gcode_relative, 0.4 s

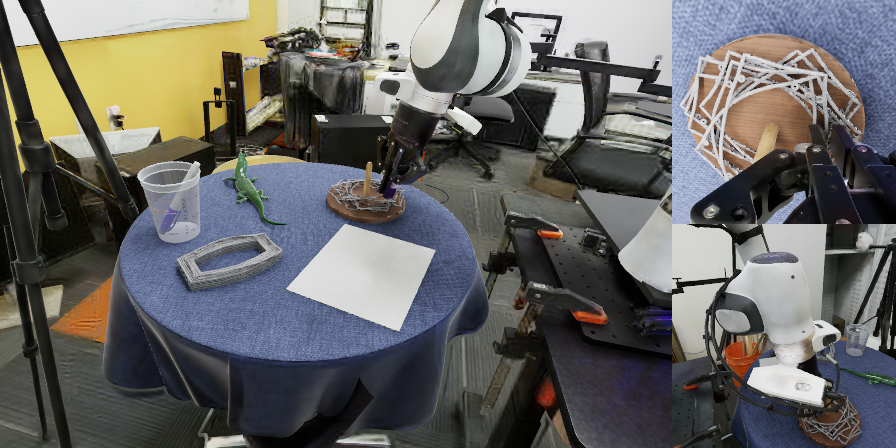R 438 -134 50, 22 1 -98, -64 76 -13, 14. Camera 413 556 378, 15 -84 -52, -98 -21 6

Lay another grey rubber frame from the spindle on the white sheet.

G91 G1 X-0.2 Y0.0 Z0.2 A-0.1 B-0.3 C0.0 S0.0
